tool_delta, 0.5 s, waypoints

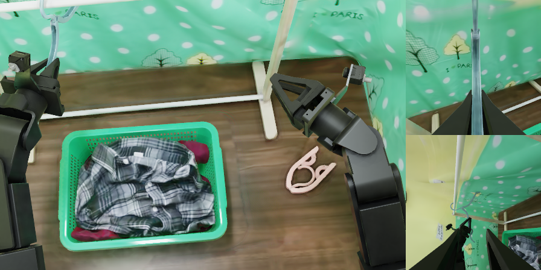R 127 748 412, -72 5 69, 21 97 15, 35. L -276 803 484, 23 25 94, 97 0 -24, 9. Camera 1156, 0 92 39, 100 0 0

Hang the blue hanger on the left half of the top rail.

R500500500500500500501 L492503506499500501491
